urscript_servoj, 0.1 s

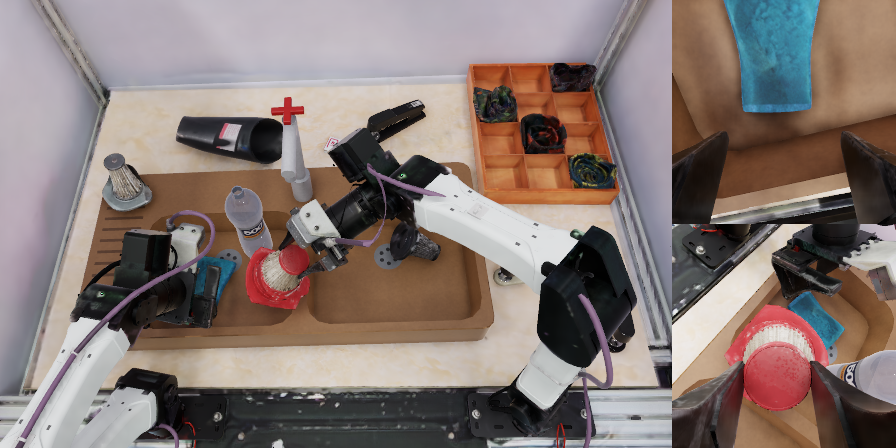R joints 45 95 80 -39 -60 -73, 192 69 224, -41 82 -39, 76 55 34, 48. L joints -11 45 31 -45 1 2, 178 268 83, 50 -12 -86, -23 -97 0, 83. Camera -167 -31 964, 49 4 -87, 0 -100 -5
servoj([0.7911, 1.6633, 1.4012, -0.6802, -1.0436, -1.2656]) # right
rq_move(113) # right
servoj([-0.1871, 0.7816, 0.5424, -0.7866, 0.0190, 0.0373]) # left
rq_move(9) # left

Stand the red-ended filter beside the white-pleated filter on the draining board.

servoj([0.7833, 1.8855, 1.6843, -0.9678, -1.2112, -1.3996]) # right
rq_move(239) # right
servoj([-0.2292, 0.6053, 0.5914, -0.9537, 0.0931, 0.1273]) # left
rq_move(11) # left
